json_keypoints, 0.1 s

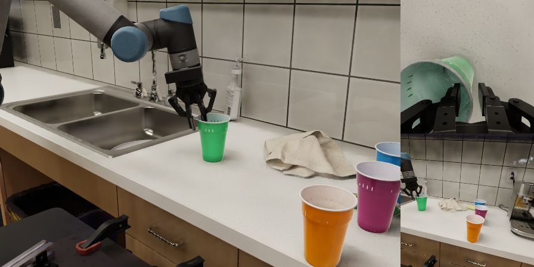R 513 -339 105, 13 -15 -98, -62 76 -20, 22. Camera -258 -1106 429, 68 67 -31, 70 -71 0
{"arm": {"points": [497.3, -321.8, 223.0, 526.4, -355.3, 109.5, 500.1, -323.6, 101.2]}}

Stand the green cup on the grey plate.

{"arm": {"points": [497.9, -322.4, 215.5, 526.5, -355.6, 101.9, 500.3, -324.0, 93.7]}}
